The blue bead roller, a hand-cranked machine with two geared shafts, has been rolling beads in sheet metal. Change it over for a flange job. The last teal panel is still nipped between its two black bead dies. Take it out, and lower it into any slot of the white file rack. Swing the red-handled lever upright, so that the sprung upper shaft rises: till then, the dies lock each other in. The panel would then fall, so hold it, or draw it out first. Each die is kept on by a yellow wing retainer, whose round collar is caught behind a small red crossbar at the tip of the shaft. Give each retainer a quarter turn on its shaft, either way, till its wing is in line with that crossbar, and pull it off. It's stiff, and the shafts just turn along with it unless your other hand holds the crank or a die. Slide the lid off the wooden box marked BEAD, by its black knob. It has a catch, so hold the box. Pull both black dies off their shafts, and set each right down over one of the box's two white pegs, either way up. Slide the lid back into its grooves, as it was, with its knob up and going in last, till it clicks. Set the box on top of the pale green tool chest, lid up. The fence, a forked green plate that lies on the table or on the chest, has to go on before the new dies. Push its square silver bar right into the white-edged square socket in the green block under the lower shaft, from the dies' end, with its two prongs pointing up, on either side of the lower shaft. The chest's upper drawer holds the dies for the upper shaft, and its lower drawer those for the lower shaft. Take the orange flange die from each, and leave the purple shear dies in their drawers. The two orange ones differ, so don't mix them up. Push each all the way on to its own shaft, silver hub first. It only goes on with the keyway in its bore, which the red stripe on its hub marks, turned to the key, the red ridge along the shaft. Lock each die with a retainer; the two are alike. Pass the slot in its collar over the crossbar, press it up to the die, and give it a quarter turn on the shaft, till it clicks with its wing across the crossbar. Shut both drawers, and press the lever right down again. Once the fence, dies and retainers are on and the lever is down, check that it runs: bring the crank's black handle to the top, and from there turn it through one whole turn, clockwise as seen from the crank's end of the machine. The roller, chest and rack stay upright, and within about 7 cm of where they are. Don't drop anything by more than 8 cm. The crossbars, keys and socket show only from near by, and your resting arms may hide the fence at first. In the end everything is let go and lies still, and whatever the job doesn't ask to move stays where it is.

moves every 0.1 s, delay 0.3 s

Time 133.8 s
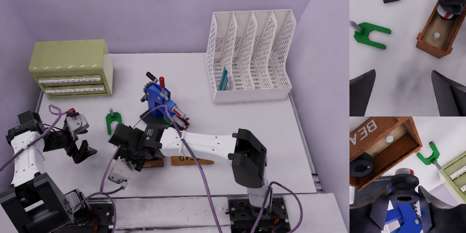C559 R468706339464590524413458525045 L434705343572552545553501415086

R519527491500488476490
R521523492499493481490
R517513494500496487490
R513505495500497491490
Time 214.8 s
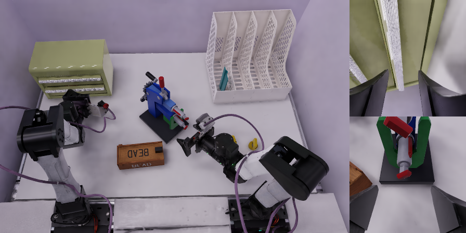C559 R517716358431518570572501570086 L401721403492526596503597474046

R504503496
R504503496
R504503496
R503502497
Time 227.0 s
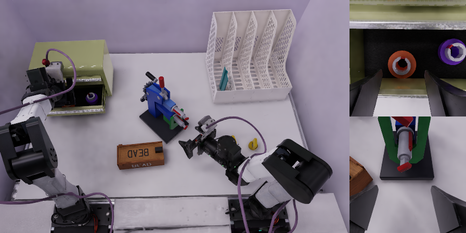C559 R519717356431518570572501570086 L396714394493571570599500510066

hold
hold
hold
hold
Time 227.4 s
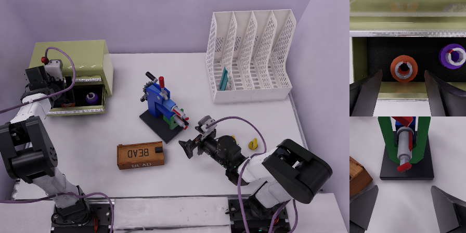C559 R519717356431518570572501570086 L396713395492570571600501510066

L500507498498500499500
L500513498497500499500
L499520498496500499500
L499523498496500499500
L499519498
L499515497
L499510496
L500509495
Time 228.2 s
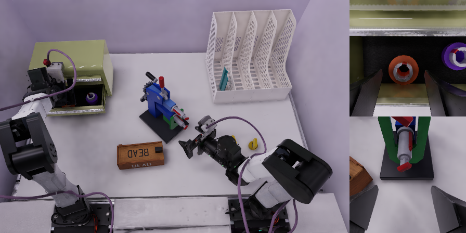C559 R519717356431518570572501570086 L395718396493572569600500510066

L501510493
L501511493
L501511492
L501511492
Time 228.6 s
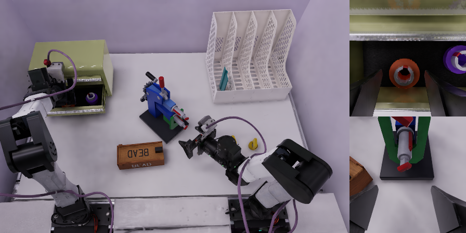C559 R519717356431518570572501570086 L395718397493571570600500510066

L501510492
L501507495
L501503498
hold
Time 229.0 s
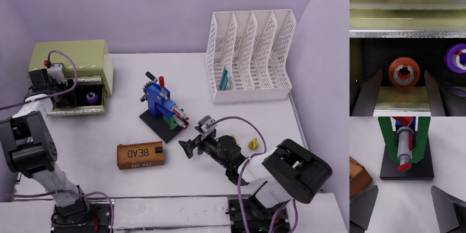C559 R519717356431518570572501570086 L395720396493572569600500510066

hold
hold
L500500500501500500476
L500500500501500500476
L500499500501500500483
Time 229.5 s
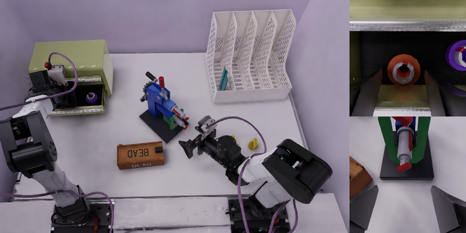C559 R519717356431518570572501570086 L395721395493573568600500510066

L500498501
L500497501
L500497501
L500498500
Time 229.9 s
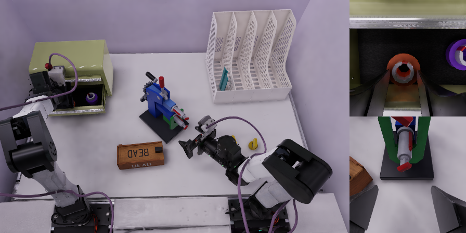C559 R519717356431518570572501570086 L395722395493573568600500510042

L500498500500500500475
L500498500500500500475
L500498500500500500482
L500498500500500500487
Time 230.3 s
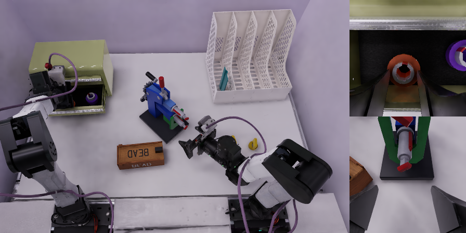C559 R519717356431518570572501570086 L395721395493573569600500510039

L500498500500500500487
L500498500500500500487
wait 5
L500494500
L500490500502500500490
L500478500505500502490
L499467501508500503490
L499456502511500504490
L499451504513500505490
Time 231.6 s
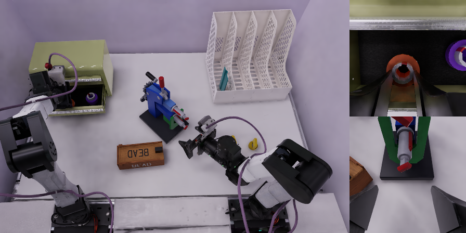C559 R519717356431518570572501570086 L395721395494573568600500510032

L499455503512500504490
L499461503511500504490
L499471503508500503490
L499479503506500502490
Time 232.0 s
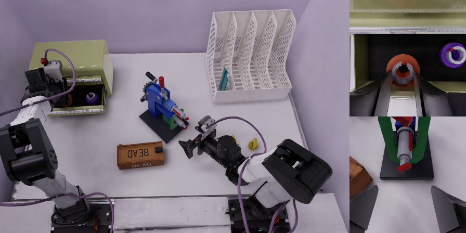C559 R519717356431518570572501570086 L395711395491567574599502510032

L499485503505500502490
L498488503504500501490
L498487504504500501490
L498487504504500501490
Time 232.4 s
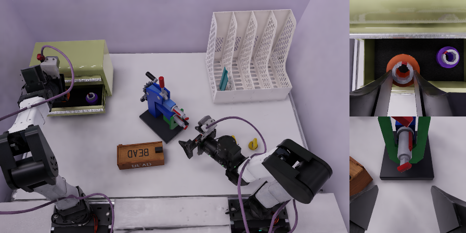C559 R519717356431518570572501570086 L395705395490563577599503510032

L499487505505500502490
L499487505505500502490
L499488505505500501490
L499491505504500501490
L499495505
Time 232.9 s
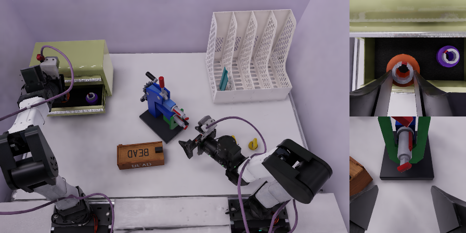C559 R519717356431518570572501570086 L395704394490563577599503510032

L499498503
L500499502
hold
hold
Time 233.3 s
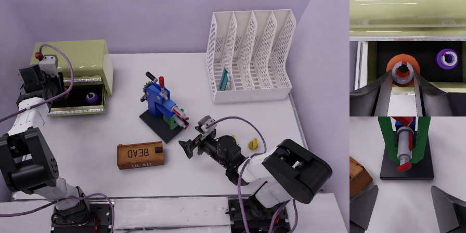C559 R519717356431518570572501570086 L395702395490560579599504510032

hold
hold
hold
hold
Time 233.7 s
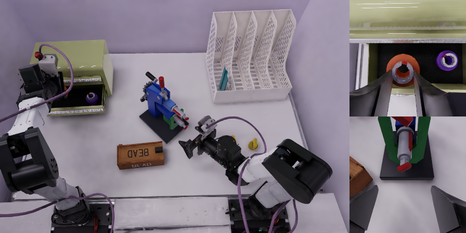C559 R519717356431518570572501570086 L395701395489559580599504510032

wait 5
R507481493500498500500 L507482496501503490490
R514463485499496501500 L513462492502507481490
R517441479499491502500 L520439487503510470490
R516435476498488502500 L526422483505512464490
R500450482492481499500 L540423477503515459490
R484467486488475498500 L552434471501518456490
R468474493487470499500 L569458467497521456490
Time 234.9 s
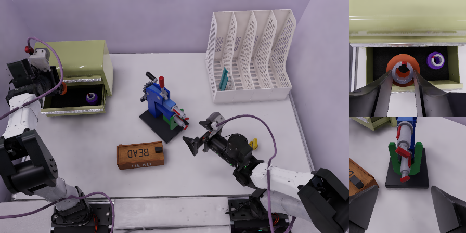C559 R522698353428506570570501572086 L395690395501557582599489506032

R459469496488467503500 L580474464495522458490
R451461500492468507500 L589483463494523460490
R448452503495471509500 L593488463495523462490
R448460505497477508500 L596490465495524463490
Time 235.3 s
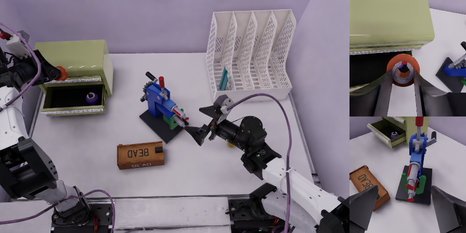C559 R519681353417505555555504583086 L405669391530544584590457490032

R451468505499483507500 L591489468497523465490
R461479499500489505500 L586487471498523467490
R471486498500493504500 L583487472499523469490
R485488498501497503500 L581489472498524472490
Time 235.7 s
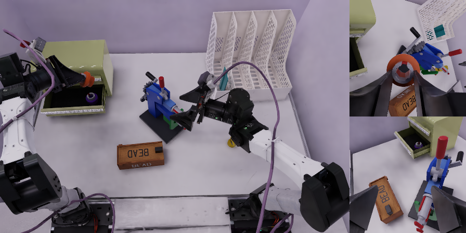C559 R504671358406503533533513593086 L431665381559531574567430475032

R492488499501499503500 L579493471498525476490
R496490499 L570495473498523480490
R496490499 L561496476498520483490
R496491499 L537499487498513488490
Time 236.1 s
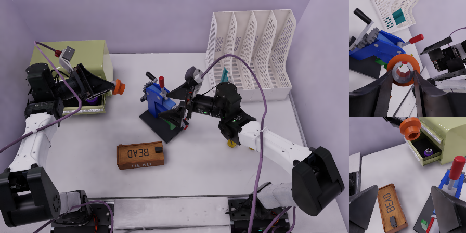C559 R496669358403502526526514596086 L458664373581512557538415464032

R496491499 L518503497496506493490
R497492499 L504506502496501496490
R498495500 L500508504495499498490
R500498501 L499511504494498499490
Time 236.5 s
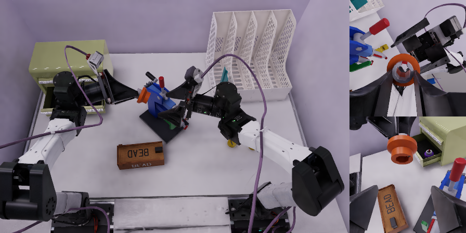C559 R496668358403501525525514596086 L476661365593498537516412456032

L499514505493498499490
L499514504493498500490
L499511505495498500490
L499505504497498500490
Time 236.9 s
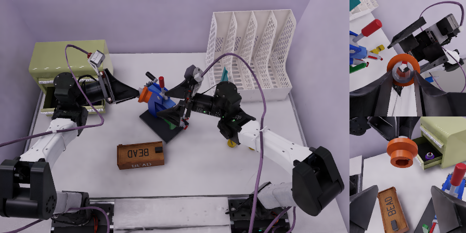C559 R495666358403499525525514596086 L477660364593496536513412455032

L499502503
L499502502
L500502502
hold
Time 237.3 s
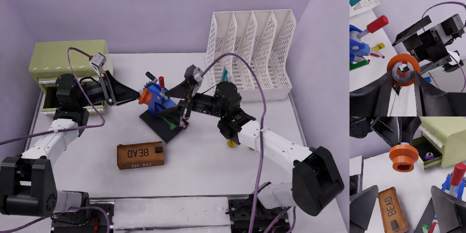C559 R495666358403499525525514596086 L477662364593497536513410458032

hold
hold
hold
hold
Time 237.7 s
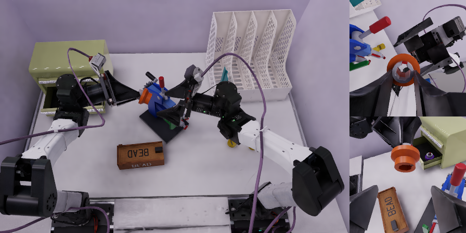C559 R495666358403499525525514596086 L477663365593498538514409460032

R493500502
R486500504
R479501506499501501500
R475503507
R477502507499503501500
R479498507500503502500
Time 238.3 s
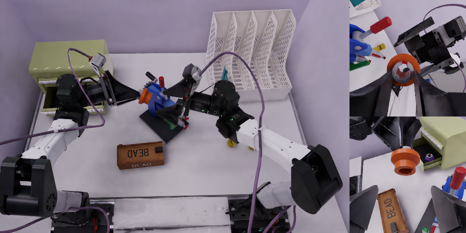C559 R493666359403499525525514596086 L477663365593498538514409460032

R487496505501503502500
R492496504501502502500
R497497503
R498497502
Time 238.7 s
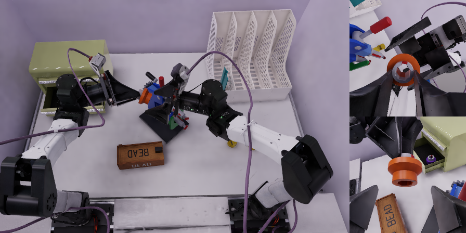C559 R485667360403500526526515595086 L477663365593498538514409460032

R499498500
R499498499
R499498499
hold
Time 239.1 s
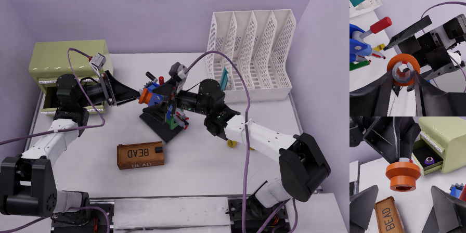C559 R484667361404499528527515595086 L477663365593498538514409460032

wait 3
R500500500500500500460
R500501500500500500460
R500501500500500500466
R500501500500500500493
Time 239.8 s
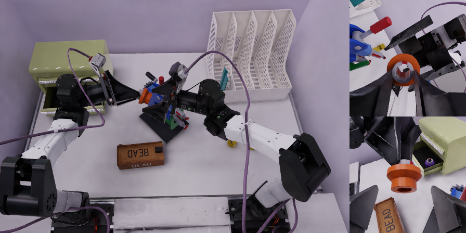C559 R484666361404498527527515595081 L477663365593498538514409460032

hold
hold
hold
hold
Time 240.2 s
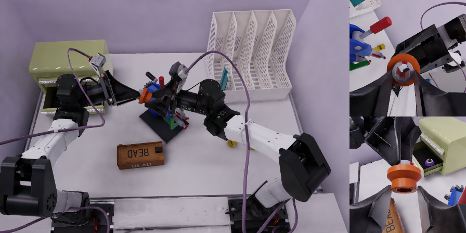C559 R484666361404498527527515595042 L477663365593498538514409460032

R500502500500500500460
R500502500500500500460
R500502500500500500463
R500502500500500500463
R500502500500500500463
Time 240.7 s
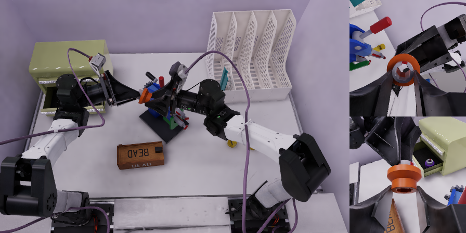C559 R484666361404498527527515595037 L477663365593498538514409460032

hold
hold
hold
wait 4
L500499500500500500514
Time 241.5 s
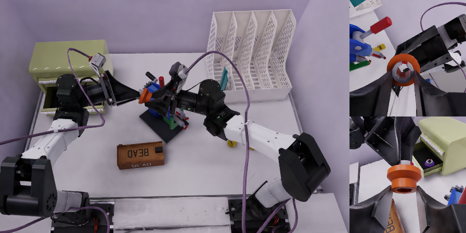C559 R484666361404497528527515595037 L477663365593498538514409460032

L500499500500500500513
L499499500500500500512
R500497499
R501496499
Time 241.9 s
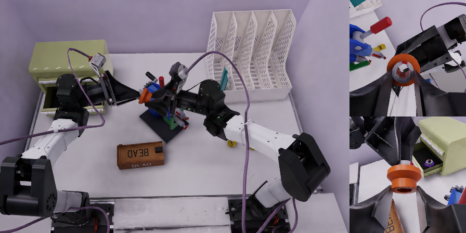C559 R484667361404498528527515595037 L477663365593498538514409460037

R501496499
R501496499
R500496499 L499500500500500500509
R501496499 L498500499500500500509
R500496499 L488500496500500500507
R501495500 L480501492
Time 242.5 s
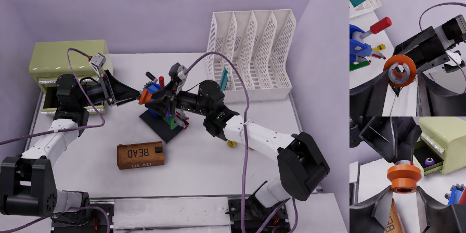C559 R484667361404498528527515595037 L477663365592498538514409460045

R508497495501502500490 L469503488502499502500
R515500490500503498490 L465507485503499504500
R532506478500507496490 L465518487508495511500
R546512468500510493490 L467528492513492518500
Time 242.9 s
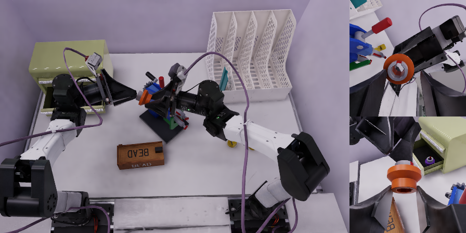C559 R484668361404499528527516595037 L473662365592497539515410459053

R556521462501514491490 L469538498518488525500
R558527462502516490490 L469545503521485529500
R557540467501518489490 L468548507523482532500
R555552472500520487490 L465549510525479534500
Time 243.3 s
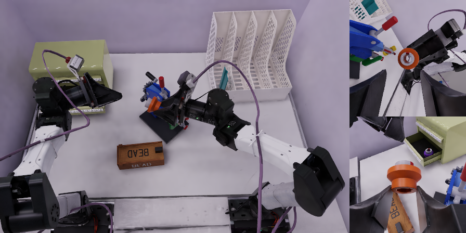C559 R494670354406503534534517593037 L462662363589501546526417451053

R553564483499521485490 L463553510525479536490
R553569491499522484490 L460555511525480537490
R552574504498521484490 L457555511525481540479
R551577512497520483490 L454555510524483542485
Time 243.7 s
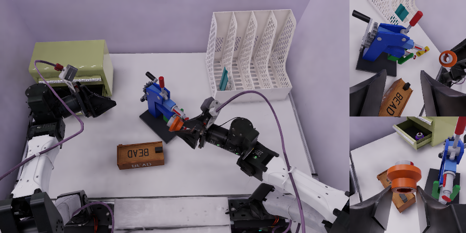C559 R511678340412508547548512587037 L454670363579510561555443439052

R540568518498517486490 L453552509525484543476
R531557521499514488490 L452548509526485544485
R511534523501509493490 L452546509527486545481
R495513527504505497490 L452542510527486546490
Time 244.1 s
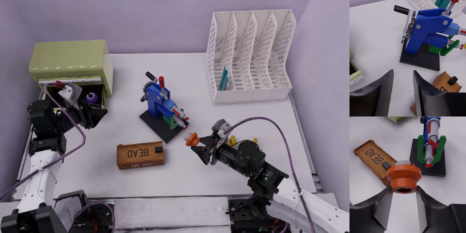C559 R525698338424519562564506577037 L444685364561518577579480442028

R487497526506502501490 L451537510528486547488
R487488523509501503490 L451534510529486547500
R490476518511501506490 L453529510524488549500
R493471516512501507490 L455522509520489550500
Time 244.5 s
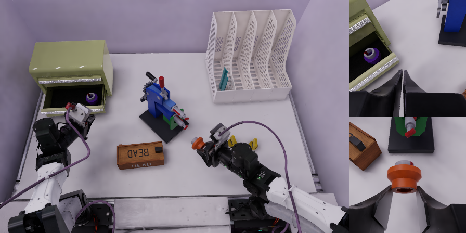C559 R530715342433534566571503570037 L432701365544520588584524452002

R495477512509501505490 L459510509515491553500
R497483510507501504490 L461503507510492555500
R498485509506501503490 L464509504503491555500
R498486508505501502490 L466518501497491554500
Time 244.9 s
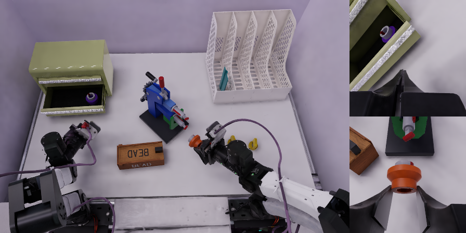C559 R528715345433531567571502570037 L421716366527523594571561465000

R498489507505501502490 L470525503494491549500
R499491506503501501490 L470524505493490545500
R499494504 L476511513497493534500
R500497502 L481497521501495525500
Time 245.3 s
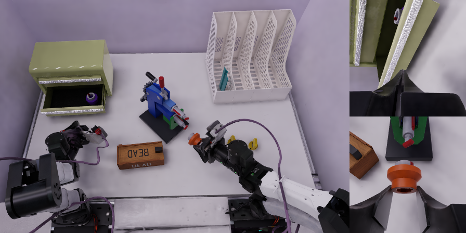C559 R527713346432528568571501570037 L412720369510528596536589470000

L485486521505496516500
L491487514505497510500
R501502499 L495495504502498506500
R501502499 L497499501500499504500
